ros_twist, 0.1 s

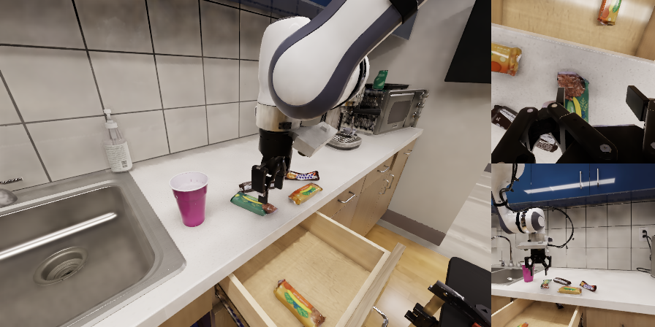R 555 45 271, 2 -2 -100, -19 98 -3, 71. Camera 302 370 541, 66 -62 -42, -68 -74 2

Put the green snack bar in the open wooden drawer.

twist: {linear: {x: 0.071, y: -0.019, z: -0.002}, angular: {x: 0.00, y: 0.01, z: 0.08}}
gripper: {position: 0.070}
